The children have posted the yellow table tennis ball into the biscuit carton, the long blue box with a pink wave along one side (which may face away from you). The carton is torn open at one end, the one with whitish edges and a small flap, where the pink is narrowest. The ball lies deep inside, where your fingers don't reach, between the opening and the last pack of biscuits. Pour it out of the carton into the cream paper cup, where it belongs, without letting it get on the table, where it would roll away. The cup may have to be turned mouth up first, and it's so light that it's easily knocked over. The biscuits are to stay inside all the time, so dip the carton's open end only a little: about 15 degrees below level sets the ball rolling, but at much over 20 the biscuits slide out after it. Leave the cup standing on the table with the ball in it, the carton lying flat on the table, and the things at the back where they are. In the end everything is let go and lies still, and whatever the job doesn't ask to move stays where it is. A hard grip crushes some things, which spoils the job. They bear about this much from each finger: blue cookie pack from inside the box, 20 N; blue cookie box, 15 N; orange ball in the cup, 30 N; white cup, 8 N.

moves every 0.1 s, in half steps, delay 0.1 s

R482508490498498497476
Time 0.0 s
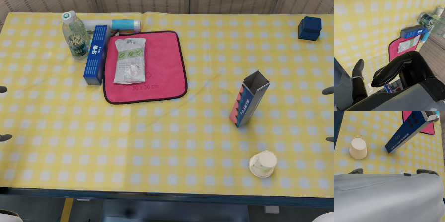C563 R598662324442575530496460592104e617587248 L396658327547574547494449586104e382591252

R463518480497498490476
R447528469492496486491
R440532465491496484500
R451526471492496486500
R452528473490494483500
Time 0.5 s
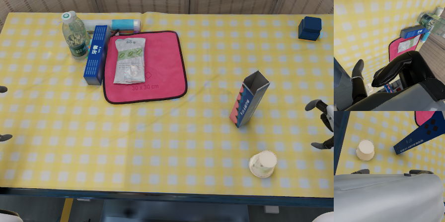C563 R587668317452584525487466593080e617588247 L396658327547574547494449586104e382591252

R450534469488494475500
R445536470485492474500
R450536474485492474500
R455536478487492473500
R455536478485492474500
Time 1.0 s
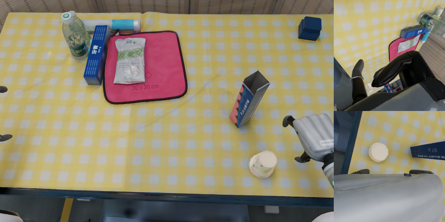C563 R577677311477597512473482594080e617591248 L396658327547574547494449586104e382591252

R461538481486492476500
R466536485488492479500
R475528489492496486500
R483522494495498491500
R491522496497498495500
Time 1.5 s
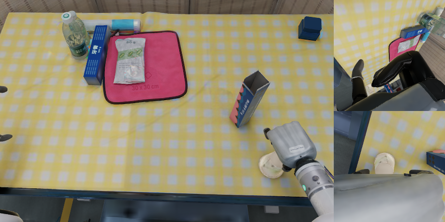C563 R570685308495600503466496594080e616599252 L396658327547574547494449586104e382591252

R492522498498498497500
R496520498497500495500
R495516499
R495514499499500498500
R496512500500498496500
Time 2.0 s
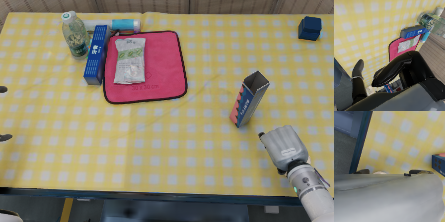C563 R569690307498600501465499594080e615604253 L396658327547574547494449586104e382591252

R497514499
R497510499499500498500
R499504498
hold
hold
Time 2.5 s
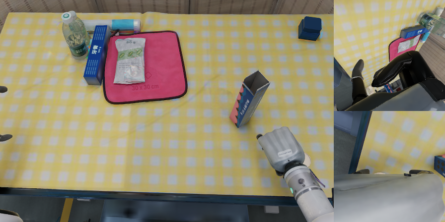C563 R569691307500600500465500593080e615605253 L396658327547574547494449586104e382591252

hold
R522494501
R546488499500504500500
R571488498500510496500
R576490495499514498500
R574490496499516498500
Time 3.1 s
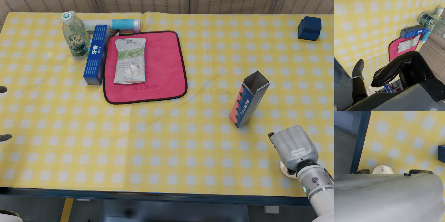C563 R579689306499600500471500596080e616600252 L396658327547574547494449586104e382591252

R572504497500520496500
R571520498499526498500
R543534498500518500500
R513540499
R497540499
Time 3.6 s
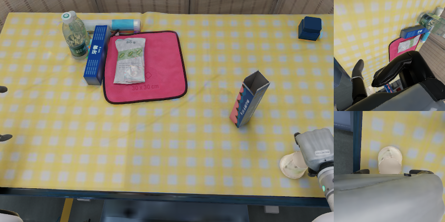C563 R592694306501600500484500599080e616600249 L396658327547574547494449586104e382591252

R499536498
R499526498
R501516497
R499508498500500500472
R499504498500500500472
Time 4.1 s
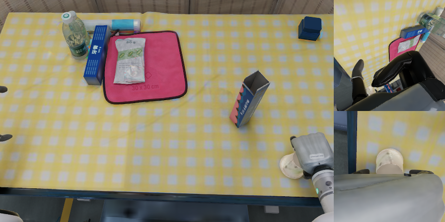C563 R592700306501600500484500599065e615605249 L396658327547574547494449586104e382591252

R501502497500500500490
hold
hold
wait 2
R500488500
R500474500
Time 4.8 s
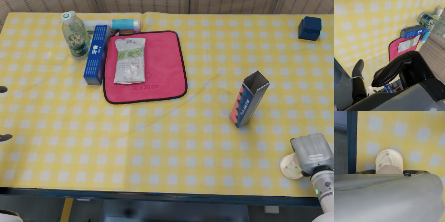C563 R592699306500600500484500599053e616604249 L396658327547574547494449586104e382591252

R501452502
R502436503
R502456503
R502484503
hold
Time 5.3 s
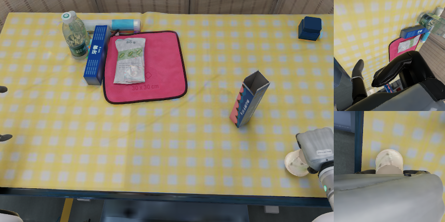C563 R592690306500600500485500599053e617597249 L396658327547574547494449586104e382591252

hold
R480502502498502508500 L515504505499502498490
R460506503497504515500 L531510510500502496490
R437506507496506525500 L551516516498504489495
R426504508495510531500 L560520520496506486500
R448500510496506521500 L544512516498504492500
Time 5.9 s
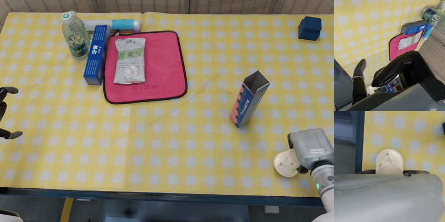C563 R582691306485599497490501599053e616599251 L404661329553572545494451587095e383594254

R446500511495508524500 L544512516497504490500
R434500513494510529500 L555516519496506486500
R446498511497506523500 L543514514497506488500
R449498511497506523500 L542512512496506486500
R439498515492510530500 L551516516495508484500
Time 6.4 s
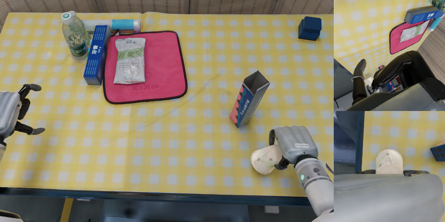C563 R570691309466594495497504600053e615603254 L415664333561568541493454588095e384598258

R449496511494506522500 L540512514497506488500
R450494513495506519500 L538510513497506488500
R437496516491510528500 L546512515496508481500
R451494515494506522500 L537510511497506488500
R453494514493506520500 L534510510496506489500
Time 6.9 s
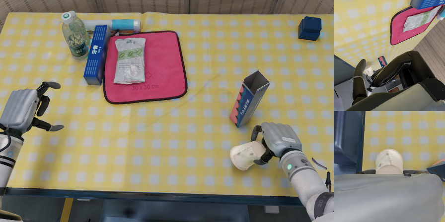C563 R557691312447584493502510599053e613606259 L426668336572560534493457590095e385602262

R439492519491512528500 L543512514494508482500
R449492516494506522500 L534510510497506488500
R451492515493506520500 L531510510497506488500
R439492519490510527500 L539510512496510481500
R452492517493506520500 L533508509497508488500
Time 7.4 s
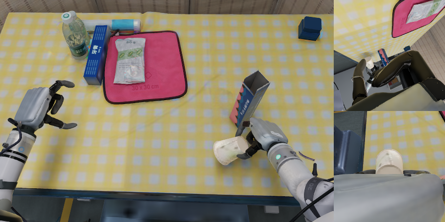C563 R544689316429570492509519598053e611608264 L435670339582550527493462592095e387606265

R453492518492506518500 L533508509497508488500
R441490523487510526500 L539508512496508481500
R450490518492506521500 L532506507497506488500
R453490518491506519500 L531506505497508488500
R442490524486510524500 L536508509494510482500
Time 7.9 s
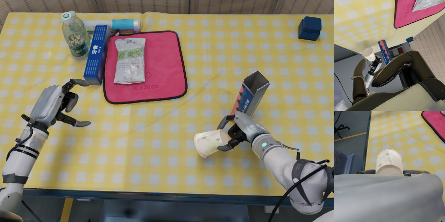C563 R533688320418556492511530595053e607610271 L443672340589540521493465594095e390610269

R451488519492506518500 L532508507496508489500
R452490521491506519500 L531508505497508488500
R443488526485510525500 L535508508496508481500
R452488521491506519500 L529506506497508488500
R452488521491504519500 L531506505497508488500
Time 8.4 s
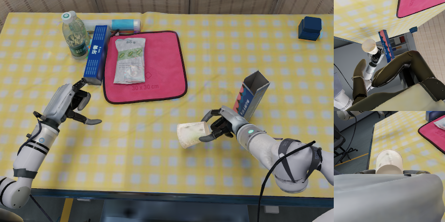C563 R520685325408539494511541591053e603610278 L451673342595528513496470595095e394615272

R443486529486508524500 L534506506494508482500
R451484524491506519500 L532506502496508486500
R452486526490504518500 L530506503497508488500
R445484532484508523500 L535506505495508484500
R450482529488506519500 L532506502497508488500
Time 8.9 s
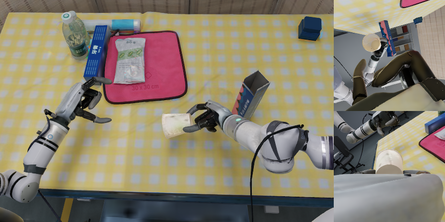C563 R508682332402521497509554584053e598610284 L458675344599515506498474596095e398619275

R453484527488504516500 L532506502497508488500
R454484532487504517500 L532504502496508486500
R454480532490504518500 L533504501497508488500
R471486522494504513500 L521504500499504494500
R478490518493502508500 L518502499500502496500
